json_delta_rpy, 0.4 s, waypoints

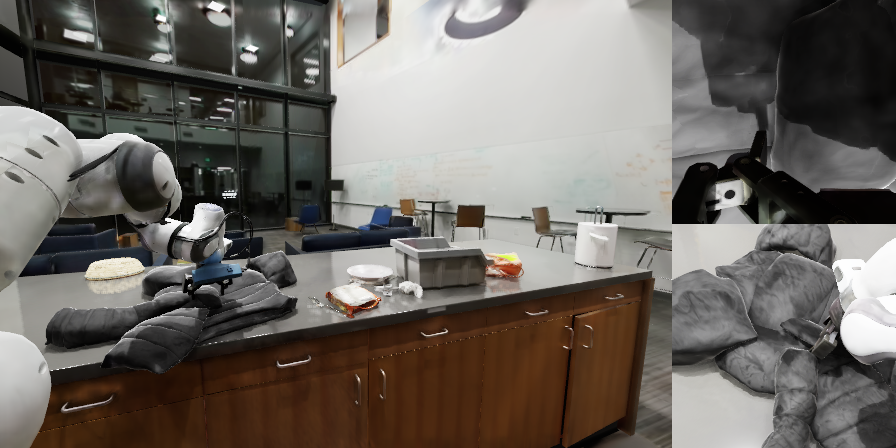R 680 472 53, 21 35 -91, -86 51 0, 84. Camera 14 -335 421, 89 43 -13, 44 -90 0

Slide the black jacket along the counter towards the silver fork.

{"arm": {"position": {"x": 1.3, "y": 2.7, "z": -2.2}, "rotation": {"roll": 1.0, "pitch": -0.5, "yaw": -0.6}}}
